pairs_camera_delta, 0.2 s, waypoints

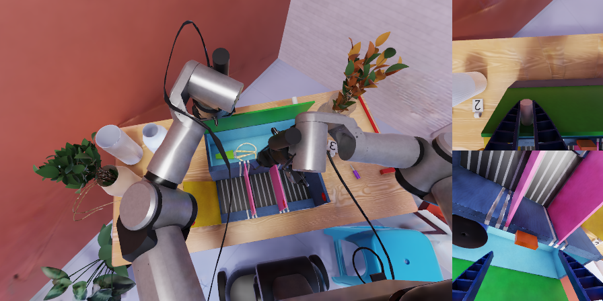R 131 11 730, -14 13 98, -80 57 -19, 98. L -36 -117 717, -1 5 100, 99 -17 2, 16. Camera 895, -5 -37 -93

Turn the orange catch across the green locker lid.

R: position x=-8 y=+23 z=-3 rotation rx=+0.4 ry=-0.9 rz=-2.0 grip=+1 | L: position x=+0 y=+0 z=+0 grip=-6
